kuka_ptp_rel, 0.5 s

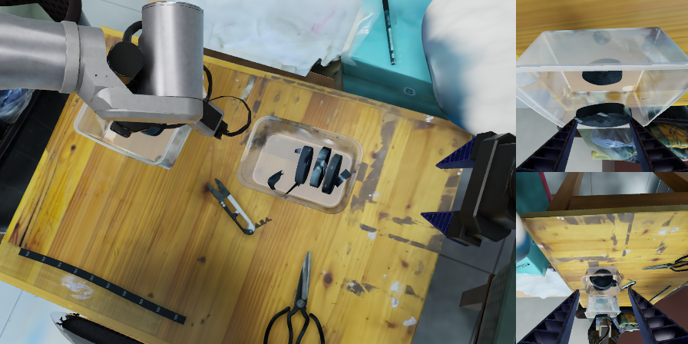R joints -63 -65 74 -78 -123 52 8, 396 -174 123, 0 50 -86, -100 -1 0, 65. L joints -85 40 -102 -79 -109 -82 -63, 403 284 90, 4 52 -86, -100 10 1, 68. Camera 209 -142 857, 18 25 -95, 35 -92 -18

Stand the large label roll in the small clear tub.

L: PTP_REL {A1 -4.20, A2 11.20, A3 6.95, A4 -2.95, A5 21.08, A6 10.02, A7 12.58}
L: GRIP(28.2)
